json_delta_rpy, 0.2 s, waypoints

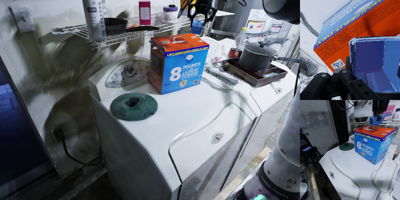R 619 -239 350, 15 3 -99, 69 72 12, 59. Camera 6 527 563, 65 -49 -58, -60 -80 2

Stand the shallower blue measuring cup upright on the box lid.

{"arm": {"position": {"x": 35.3, "y": -34.7, "z": -35.7}, "rotation": {"roll": -1.3, "pitch": 2.3, "yaw": -0.5}, "grip": 0.21}}
